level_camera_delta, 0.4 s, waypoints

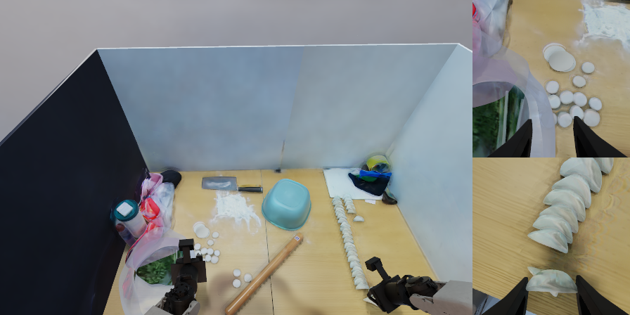R 459 878 203, -11 97 23, 91 0 42, 42. L -151 801 292, -7 64 76, 100 0 9, 35. Base. Camera 927, 0 73 68, 100 0 0

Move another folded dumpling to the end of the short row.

R554499634500526499498 L500500500500500500501 B500500500
